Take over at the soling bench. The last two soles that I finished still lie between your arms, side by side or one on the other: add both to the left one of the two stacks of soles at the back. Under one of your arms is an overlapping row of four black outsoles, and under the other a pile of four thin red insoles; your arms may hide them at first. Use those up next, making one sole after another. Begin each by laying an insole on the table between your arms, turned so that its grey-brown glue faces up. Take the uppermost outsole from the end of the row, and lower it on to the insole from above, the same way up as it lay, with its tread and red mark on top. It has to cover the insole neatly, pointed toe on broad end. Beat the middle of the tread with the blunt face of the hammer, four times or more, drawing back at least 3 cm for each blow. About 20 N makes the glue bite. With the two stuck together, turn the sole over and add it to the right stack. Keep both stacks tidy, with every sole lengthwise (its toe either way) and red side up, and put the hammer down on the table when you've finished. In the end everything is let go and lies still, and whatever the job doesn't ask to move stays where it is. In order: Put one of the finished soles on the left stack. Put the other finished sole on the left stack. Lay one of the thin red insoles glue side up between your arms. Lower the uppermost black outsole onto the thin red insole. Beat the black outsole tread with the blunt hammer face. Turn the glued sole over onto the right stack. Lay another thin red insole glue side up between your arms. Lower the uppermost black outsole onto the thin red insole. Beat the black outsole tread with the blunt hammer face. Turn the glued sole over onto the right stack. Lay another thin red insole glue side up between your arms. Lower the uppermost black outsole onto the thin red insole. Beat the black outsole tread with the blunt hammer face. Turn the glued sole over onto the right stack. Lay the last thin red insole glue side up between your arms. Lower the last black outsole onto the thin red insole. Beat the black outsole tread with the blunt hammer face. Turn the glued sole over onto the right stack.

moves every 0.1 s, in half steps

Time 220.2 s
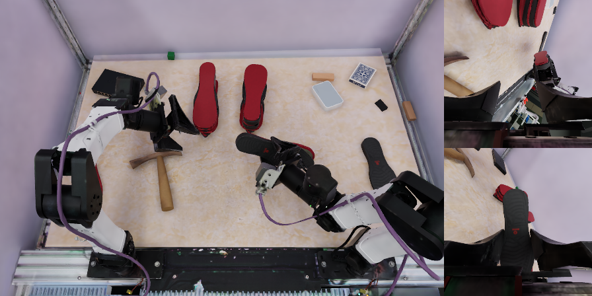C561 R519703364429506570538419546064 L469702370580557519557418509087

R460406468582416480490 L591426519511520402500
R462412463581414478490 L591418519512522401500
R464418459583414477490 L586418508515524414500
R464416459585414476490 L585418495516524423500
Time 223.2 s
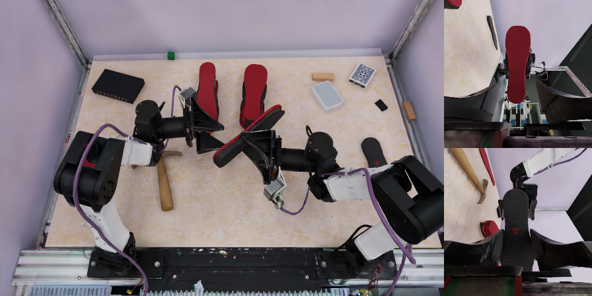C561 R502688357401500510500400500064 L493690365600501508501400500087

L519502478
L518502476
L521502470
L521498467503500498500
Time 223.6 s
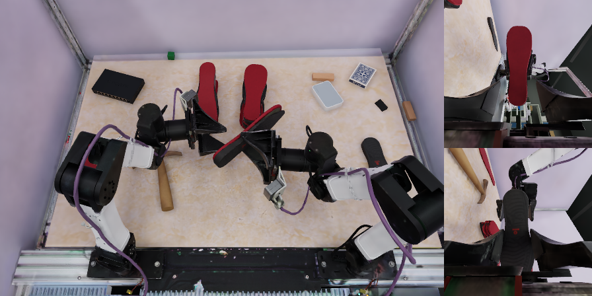C561 R502688357401500510500400500064 L494691364599500510500400500087

L521496467505500497500
L519494466507500496500
L515490471507500496500
L513488472507500496500
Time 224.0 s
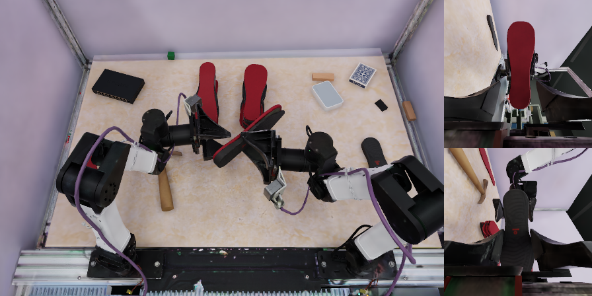C561 R502688357401500510500400500064 L497692361599500510500400499087

L513488472507500496500
L511488473507502496500
L510488475504502495500
L507488478
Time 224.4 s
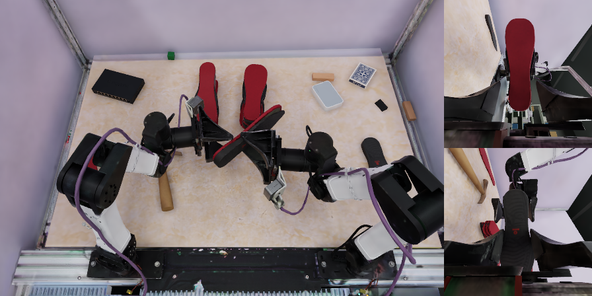C561 R502688357401500510500400500064 L498692359599499511499400498087

L506490480
L505490482
L504492483
L504492483
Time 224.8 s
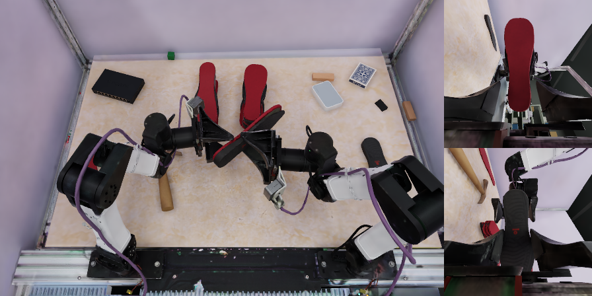C561 R502688357401500510500400500064 L499692359599498511498400498087

L504492483
L502492484
L501492490
L499494496
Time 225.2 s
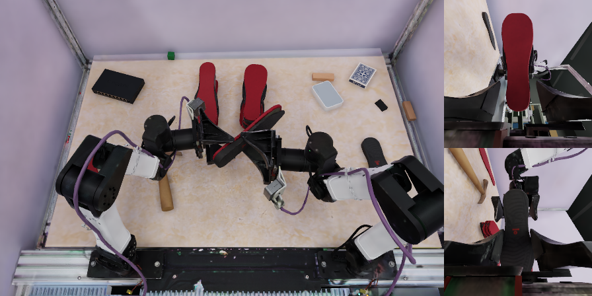C561 R502688357401500510500400500064 L499691357599497510498400497087

hold
hold
hold
L500502500500500500460
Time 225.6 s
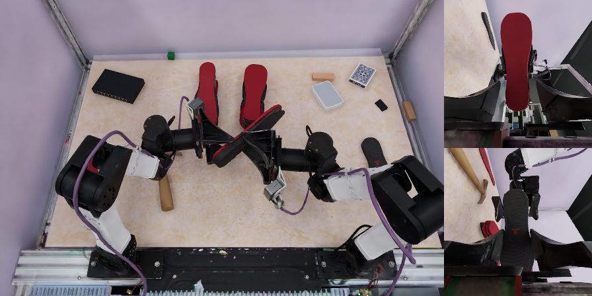C561 R502688357401500510500400500064 L499690357599497510497400497087

L500502500500500500460
L501502502500500500460
L501502502500500500476
L501502502500500500477
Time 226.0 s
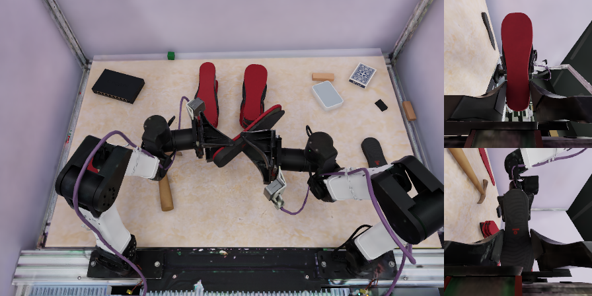C561 R502688357401499510501400500064 L499690357599497510497400497054

L501502502500500500477
R502502499500500500525 L501502502
R502502499500500500525 L500502500
R502502499500500500523 L499500503
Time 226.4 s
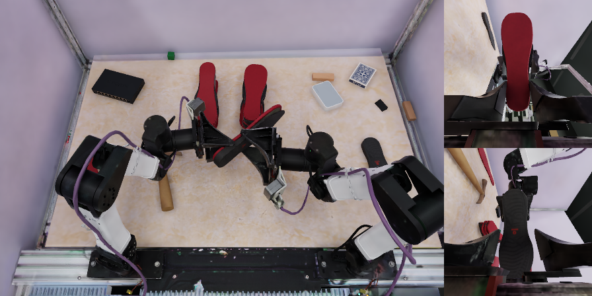C561 R502687357401499510501400499086 L499690357599497510497400497054

R500506500 L500500500
R500510500 L501500502
R500510500
R500510500 L499500503
R509510492 L496500505
R515510483 L494500509
R533510462496502498500 L487500520502498503490
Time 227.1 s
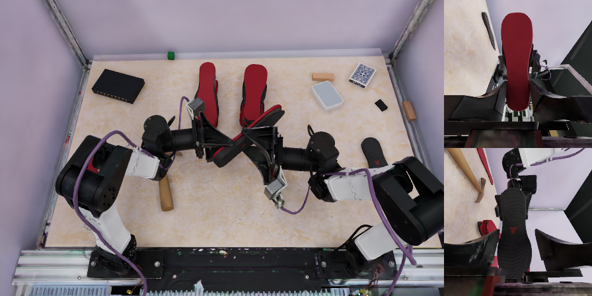C561 R503687357401498511502400498087 L499691357599497510498400497054

R548512442493502500500 L482500531503498505490
R554516443479510504500 L489500550511492521490
R550518460467518507500 L495500570520486537490
R541522485448528512500 L509498583529480555490
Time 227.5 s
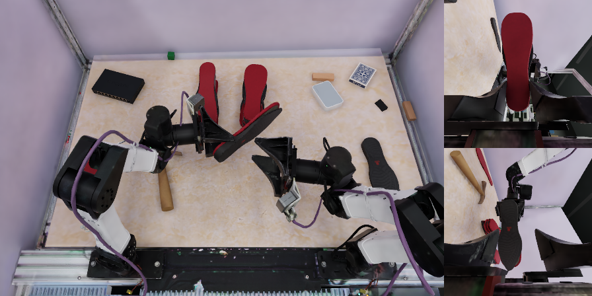C561 R510685349401495516505400502087 L499692363599507513507400495054

R539522508435538518500 L512498585538476569490
R537528521425546520500 L517514585537474579490
R537540524417548523500 L517534577532472586490
R538548525414550522500 L515544571528472591490
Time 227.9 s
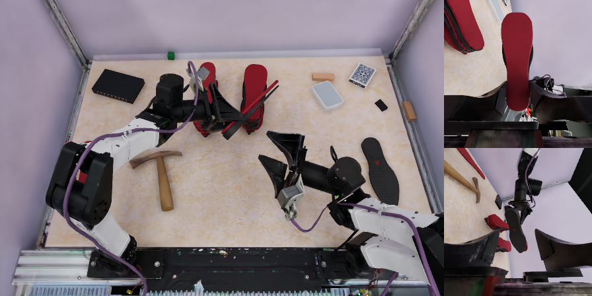C561 R515681351407489535520405524087 L504689377590532530539410479054

R540556529412552522500 L512546573529472593490
R544562531409552518500 L509548583529470593490
R544564531409552518500 L503546586531470592490
R545556533410554520500 L502538587533468591490
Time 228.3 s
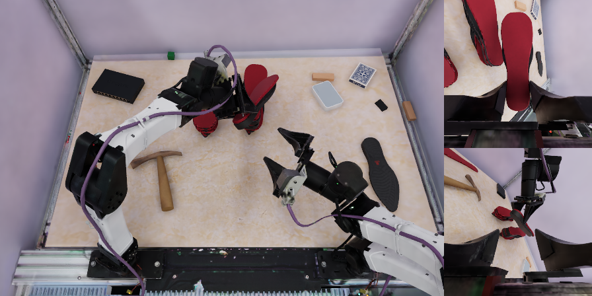C561 R521683355418495558539421548087 L510694389566559547574437475054

R543548529413554521500 L500526588536468589490
R544546527416554521500 L501516590539468589490
R546546523416554521500 L500510591539468589490
R546548520419554522500 L491516582534472578490
